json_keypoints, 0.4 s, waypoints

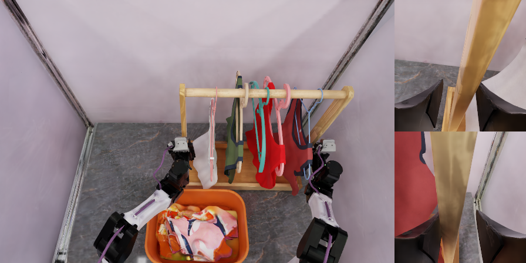R 513 -483 235, 100 -2 -2, -2 -100 9, 45. L 511 52 257, 100 2 1, 2 -99 12, 45. Camera -4 6 1178, 52 -1 -85, 0 -100 1
{"right": {"points": [393.4, -480.9, 237.6, 513.8, -450.9, 232.0, 512.8, -515.1, 237.7]}, "left": {"points": [391.3, 49.3, 256.1, 512.0, 19.4, 260.6, 510.6, 84.3, 253.1]}}

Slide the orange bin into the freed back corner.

{"right": {"points": [390.0, -475.6, 214.8, 508.7, -442.5, 198.0, 508.8, -507.9, 197.1]}, "left": {"points": [386.0, 49.9, 219.2, 505.3, 19.0, 202.7, 504.4, 84.5, 203.4]}}
